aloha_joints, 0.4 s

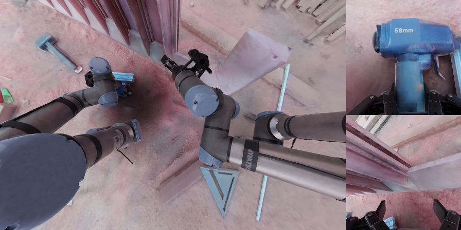R joints -8 -90 -122 -27 50 103, 371 70 258, 68 31 -66, -27 -73 -62, 87. L joints -70 -83 -150 -35 111 -67, 291 473 26, -8 35 -94, 99 -4 -10, 50. Camera 94 40 740, 11 3 -99, 9 -100 -2
[-1.227, -1.448, -2.619, -0.603, 1.930, -1.171, 0.58, -0.135, -1.575, -2.123, -0.479, 0.881, 1.795, 0.99]

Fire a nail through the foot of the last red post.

[-1.148, -1.309, -2.554, -0.818, 1.839, -1.096, 0.12, -0.157, -1.570, -2.131, -0.434, 0.967, 1.882, 1.00]
